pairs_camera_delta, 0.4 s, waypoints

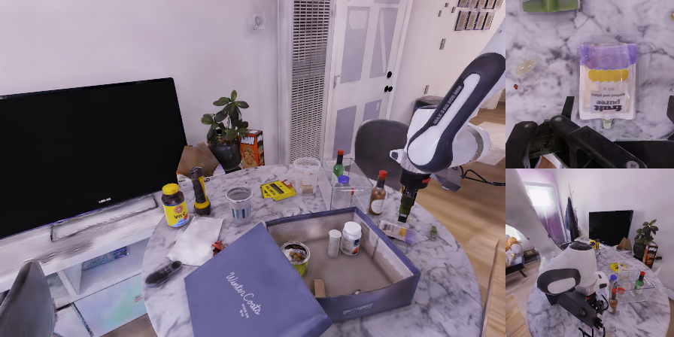R 489 147 784, 5 89 45, -60 38 -70, 88. Camera 600, -5 -89 -45

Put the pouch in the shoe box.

position x=+5 y=+68 z=+34 rotation rx=+0.0 ry=+0.2 rz=+0.1
